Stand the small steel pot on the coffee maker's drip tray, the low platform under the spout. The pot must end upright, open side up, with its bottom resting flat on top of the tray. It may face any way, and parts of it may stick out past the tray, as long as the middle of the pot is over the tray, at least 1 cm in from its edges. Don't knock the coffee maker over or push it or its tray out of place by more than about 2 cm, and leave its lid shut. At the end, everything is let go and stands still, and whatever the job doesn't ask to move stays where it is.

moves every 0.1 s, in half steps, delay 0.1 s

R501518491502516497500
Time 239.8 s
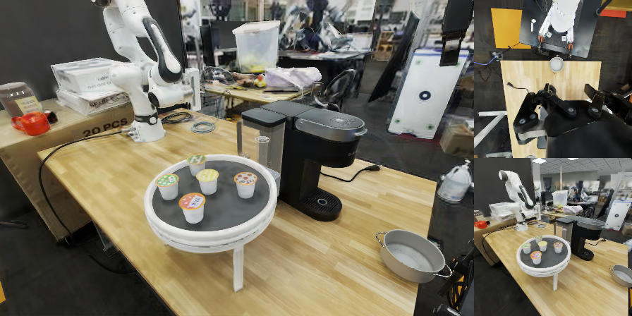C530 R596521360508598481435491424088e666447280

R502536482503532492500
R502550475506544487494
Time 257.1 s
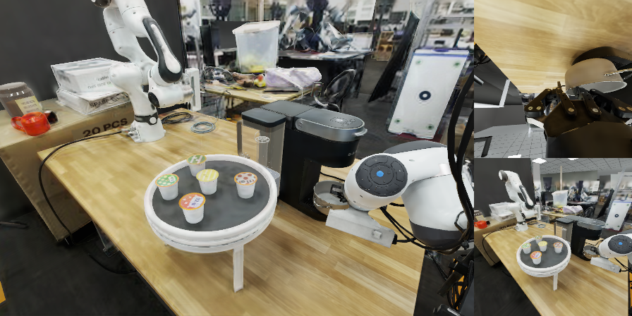C530 R586616384531571563412497547033e589488269

hold
hold
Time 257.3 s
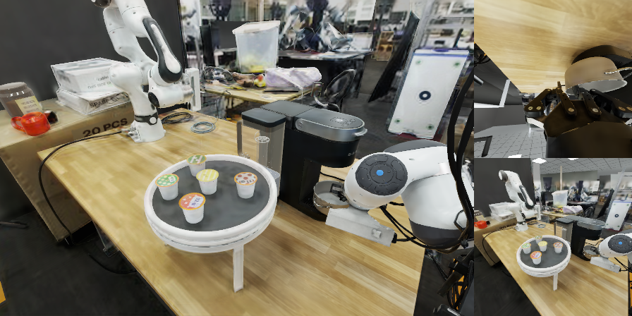C530 R586615384531571563412496548033e589488269

hold
R493474481500498500507
R485448464500498500507
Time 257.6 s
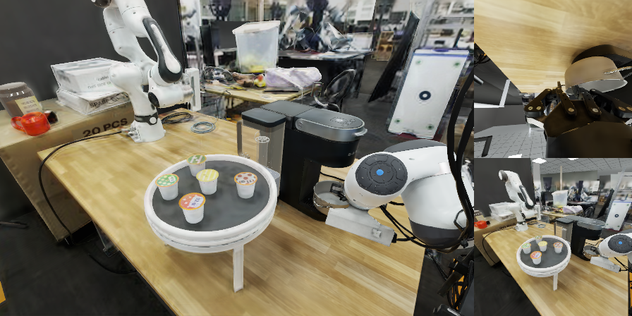C530 R586615384531571564412496548034e589487269

R472424432500500500509
R464410399
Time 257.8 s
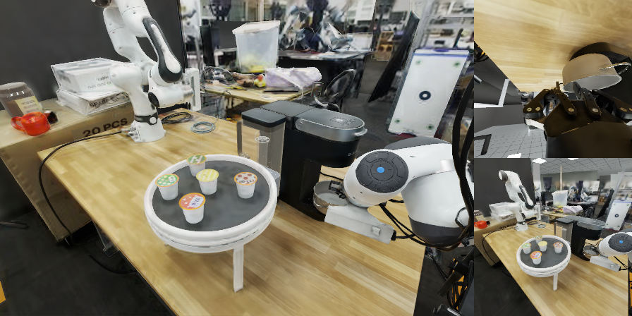C530 R584611384531569565412495547040e590486266

R474436406494502498500
R492466426491502499500
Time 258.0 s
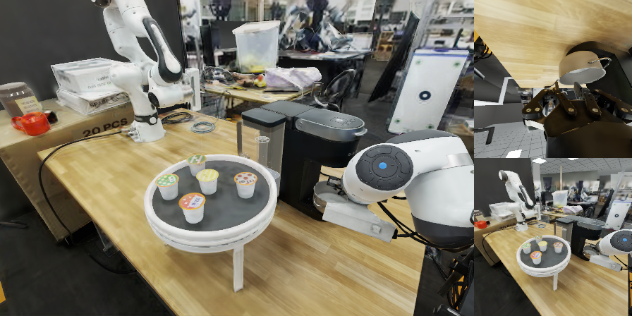C530 R580605380530568567411495546044e595482261

R511490457491504499500
R519498481493506500500
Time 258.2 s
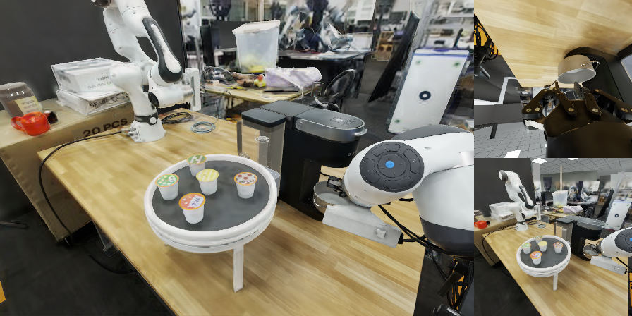C530 R578602374530569566411495545044e600478258

R516498489496504500500
R512500489
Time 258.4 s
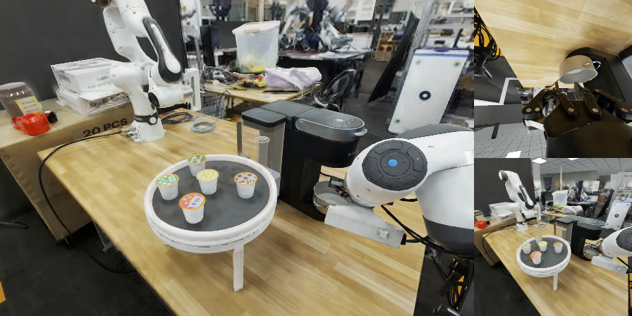C530 R579602374530569565411495546044e600477259

R507500488
R502498489
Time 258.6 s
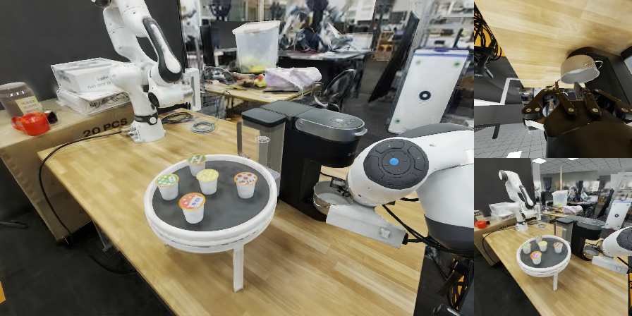C530 R580602373531570565412496547044e601476259

R500498493
R499498494
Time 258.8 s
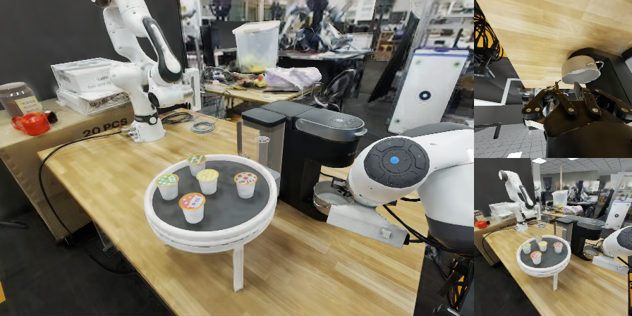C530 R580602373531571564412496547044e601476260

hold
hold
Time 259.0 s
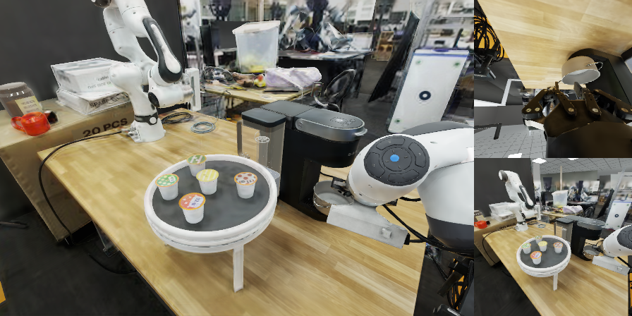C530 R580602372531571563412496547044e602475260

hold
hold
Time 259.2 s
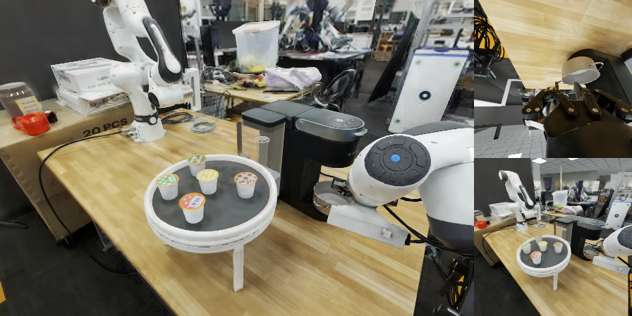C530 R580602372531571563412496547044e602475260

R500498504
R500498504
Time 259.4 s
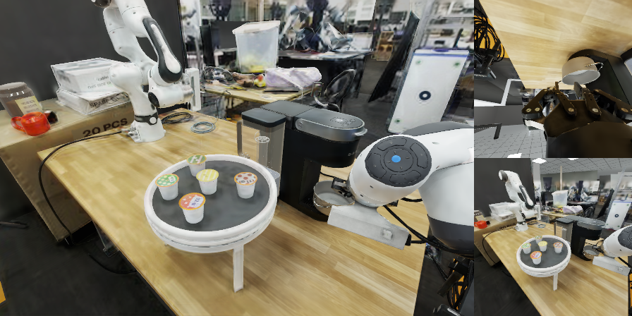C530 R580602372531571563412496547044e602475260

R500498504
hold
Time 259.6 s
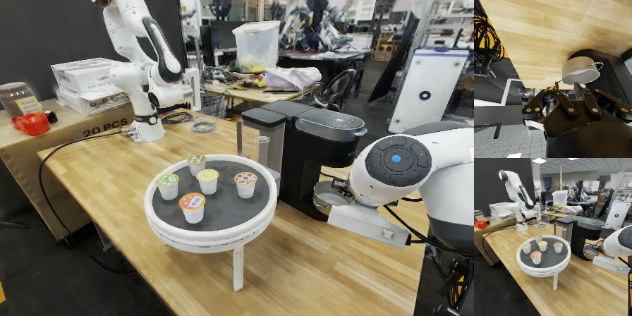C530 R580602372531571563412497547044e602475260

hold
hold
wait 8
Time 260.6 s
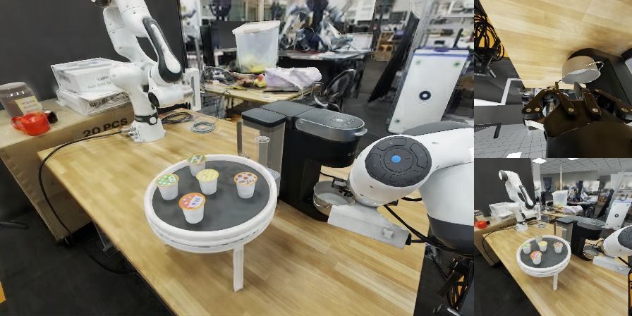C530 R580602372531571564412497547044e602475259

hold
hold
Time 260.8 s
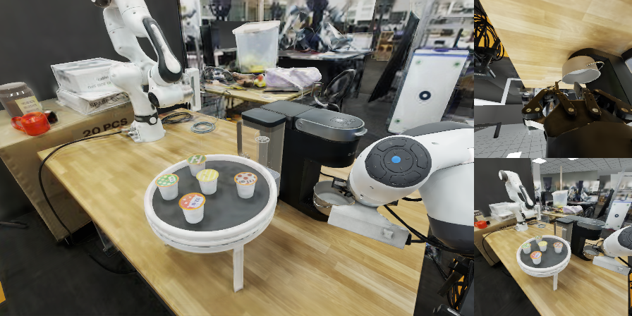C530 R580602372531570564412497547044e602475259

done
